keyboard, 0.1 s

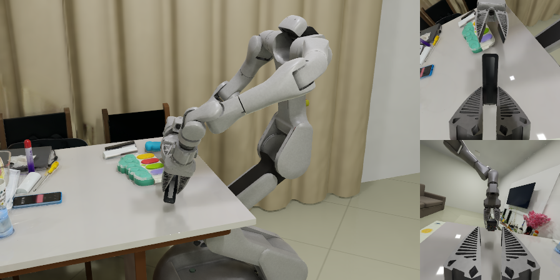R -132 690 1676, 9 5 -99, -95 -28 -10, 60. L -135 739 1530, -26 86 44, 96 24 10, 39. Camera 827, 0 34 94, 100 0 0

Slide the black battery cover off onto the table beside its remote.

R> a1 f3 i2 l3 x3 L> a2 f4 s2 k4 l2 x7
